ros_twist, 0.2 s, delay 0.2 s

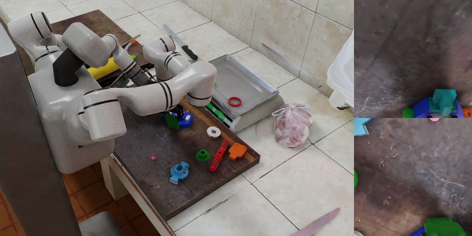R 328 -23 108, 19 9 -98, -47 88 -1, 49. L 355 42 75, 37 -60 -71, 85 52 0, 28. Camera -221 -833 1010, 42 60 -68, 82 -58 0

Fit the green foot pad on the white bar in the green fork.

right_twist: {linear: {x: -0.021, y: -0.013, z: -0.009}, angular: {x: 0.20, y: -0.37, z: 0.02}}
right_gripper: {position: 0.036}
left_twist: {linear: {x: 0.000, y: 0.000, z: 0.000}, angular: {x: 0.00, y: 0.00, z: 0.00}}
left_gripper: {position: 0.014}
